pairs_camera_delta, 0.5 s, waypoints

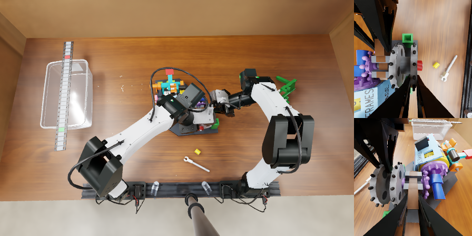R 133 -37 825, -81 25 53, -9 -95 31, 20. L 70 24 793, 39 25 89, 8 95 -30, 13. Camera 894, -1 -30 -95

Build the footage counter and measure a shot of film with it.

R: position x=+2 y=-1 z=+2 rotation rx=+0.1 ry=+0.6 rz=+0.0 grip=+13 | L: position x=-1 y=-1 z=+0 rotation rx=+0.4 ry=-0.3 rz=-0.1 grip=+13
